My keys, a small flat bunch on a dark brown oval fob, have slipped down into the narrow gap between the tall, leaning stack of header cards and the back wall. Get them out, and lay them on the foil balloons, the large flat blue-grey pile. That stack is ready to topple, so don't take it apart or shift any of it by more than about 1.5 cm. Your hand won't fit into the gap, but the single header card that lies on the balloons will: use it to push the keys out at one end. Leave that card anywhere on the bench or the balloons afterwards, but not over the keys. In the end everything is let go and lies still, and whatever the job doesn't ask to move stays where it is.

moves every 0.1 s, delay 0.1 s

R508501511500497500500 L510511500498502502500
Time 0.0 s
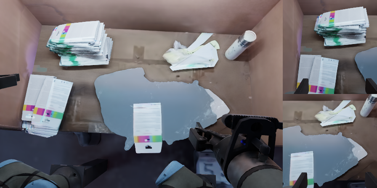C575 R543624260505587549600498493087 L394625296502588548600501495088

R515502521501495500500 L520521499496503504500
R526504536501491501500 L537540499493506507500
R530505542501490501500 L546550498491508509500
R534505547501488501500 L553559497490510511494
R534504546502488501500 L554560495490510512494
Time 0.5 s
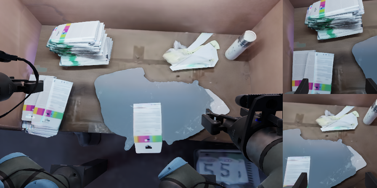C575 R554625274498586550600499505087 L410642295496592539598510484087

R534504546502488501500 L553561491491511513492
R534504546502488501500 L552562488492511514500
R533504546501488501500 L548561481494513516495
R534504546501488501500 L547561476496513517500
R533504546501489501500 L544560470499515519494
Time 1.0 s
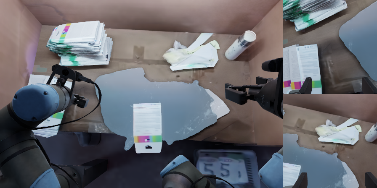C575 R567627292488585551597500522087 L431666290483594530591527467078

R533504546502489500500 L542560467500516520500
R527503538502491500500 L539559463504519522493
R522502530501492500500 L538557461507521522500
R511501515501496501500 L538553457513526523492
R505500507 L539549455516529523500
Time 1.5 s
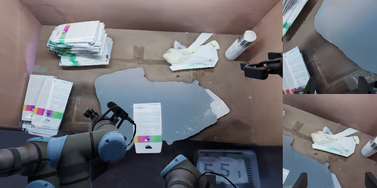C575 R580628310480584550593500537087 L451695272463581546560558446069

L541539454520532520495
L542531455522532517500
L545521452524533512500
L546518448524534510500
L548513444524535506500
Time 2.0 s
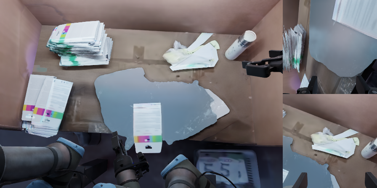C575 R580628310479584551593500537087 L468708253476553582518585451064

L548511442523535505500
L542519453517527502500
L535528464512519502500
L523533481505508501500
L517531489503504500500
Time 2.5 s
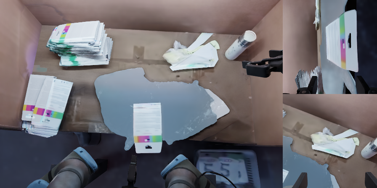C575 R580628310479584551593500537087 L486717232512527596497596473064

L508519497
L504509499
hold
hold
L502504508499500500492
L504508517499500500492
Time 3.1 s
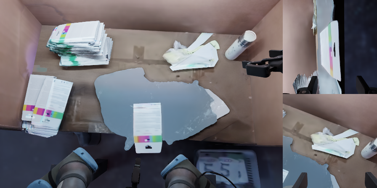C575 R580628310479584551593500537087 L489724230514526596496597475063

L505510527500500501479
L505509530500500501486
L503507526500500500474
L502505521500500500486
L501501510501500500471
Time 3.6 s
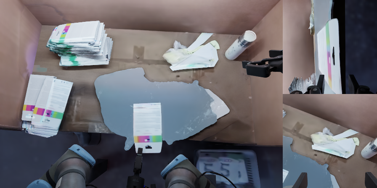C575 R580628310479584551593500537087 L492728241514526595496596474029

L501498505500500500483
L500492500500501500473
L500488500500501500488
L500478502500500500489
L501473502500500500492
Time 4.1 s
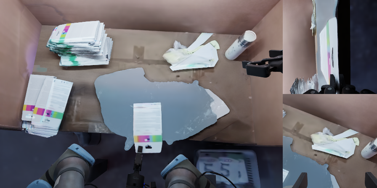C575 R580628310479584551593500537087 L491724243514526596496597475007

L502467504500500500493
L502467505500500500495
L496465511
L490465516
L491477512
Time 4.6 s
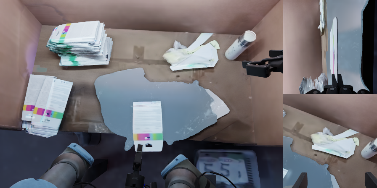C575 R580628310479584551593500537087 L491710246514526596496597474002

L497490505
hold
hold
L497491511497500500498
L494482521493500500498
L488469539488500501498
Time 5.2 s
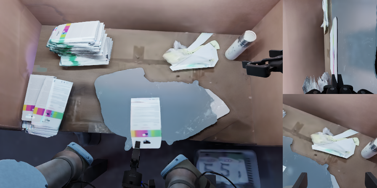C575 R580628310479584551593500537087 L489704250514528595496596472002

L486463547486500501498
L485461551486500501498
L487465547487500501498
L489471543488500501498
L490473543488500501498
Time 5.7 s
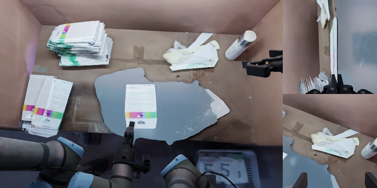C575 R580628310479584551593500537087 L483688272513549586494587452002

L491475543488500501498
L491474545488500501498
L492474552486500501498
L492474558485500502498
L493474568483500502498
